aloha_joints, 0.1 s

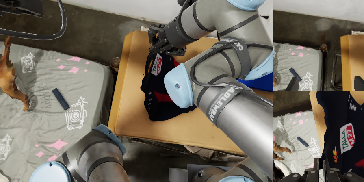R joints -56 -79 -126 -41 110 55, 411 -13 235, 14 47 -87, -25 -83 -49, 9. L joints -46 -53 -110 -86 72 41, 373 292 424, 48 -1 -88, -2 -100 0, 88. Camera 77 0 762, 34 6 -94, 7 -100 -4
[-0.811, -0.933, -1.917, -1.507, 1.252, 0.718, 1.00, -0.976, -1.379, -2.195, -0.723, 1.917, 0.960, 0.11]

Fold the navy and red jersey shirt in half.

[-0.811, -0.933, -1.917, -1.507, 1.252, 0.718, 1.00, -1.027, -1.347, -2.233, -0.688, 1.972, 0.927, 0.00]
